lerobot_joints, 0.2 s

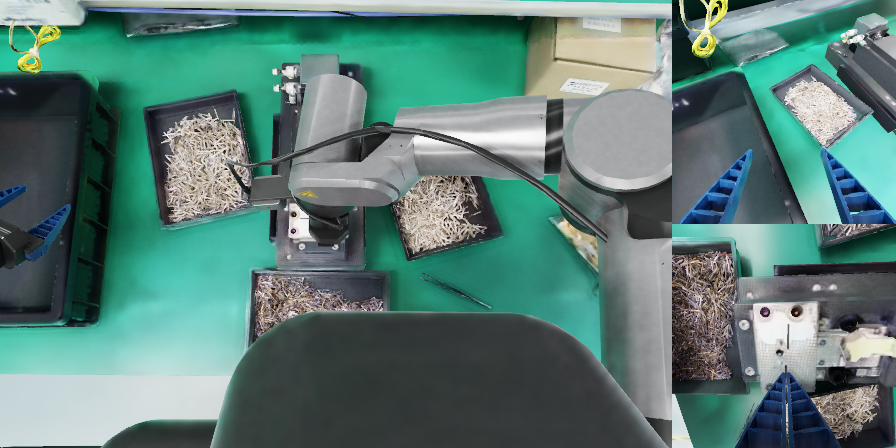R joints -96 -29 93 -88 90 -69 82, 342 7 139, 0 0 -100, 100 0 0, 1. L joints 20 40 40 -116 -95 -68 -50, 337 413 228, 73 -31 -61, -39 -92 -1, 68. Camera 130 3 881, 26 0 -96, 0 -100 0
{"right_j1.pos": -96.0, "right_j2.pos": -29.1, "right_j3.pos": 92.8, "right_j4.pos": -88.2, "right_j5.pos": 90.2, "right_j6.pos": -68.6, "right_j7.pos": 82.0, "right_grip.pos": 1, "left_j1.pos": 19.7, "left_j2.pos": 39.9, "left_j3.pos": 39.6, "left_j4.pos": -116.1, "left_j5.pos": -95.4, "left_j6.pos": -68.1, "left_j7.pos": -49.7, "left_grip.pos": 67}

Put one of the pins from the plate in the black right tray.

{"right_j1.pos": -96.4, "right_j2.pos": -36.0, "right_j3.pos": 92.2, "right_j4.pos": -93.7, "right_j5.pos": 90.4, "right_j6.pos": -67.7, "right_j7.pos": 88.6, "right_grip.pos": 0, "left_j1.pos": 18.1, "left_j2.pos": 43.5, "left_j3.pos": 34.6, "left_j4.pos": -120.7, "left_j5.pos": -99.4, "left_j6.pos": -70.3, "left_j7.pos": -51.7, "left_grip.pos": 27}
